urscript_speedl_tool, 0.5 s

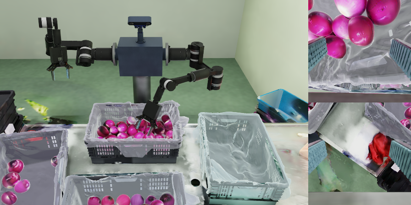R -591 851 1503, -2 96 -27, -76 -19 -62, 84. L -74 1124 1309, -39 84 -37, 79 10 -61, 84. Base. Camera 1321, 0 56 83, 100 0 0

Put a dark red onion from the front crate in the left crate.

speedl(in_tool([0.000, 0.000, 0.000, 0.00, 0.00, 0.00]), a=5) # right
rq_move(0) # right
speedl(in_tool([-0.003, 0.010, 0.042, 0.01, -0.01, -0.02]), a=5) # left
rq_move(0) # left
set_base([0.000, 0.000, 0.000])
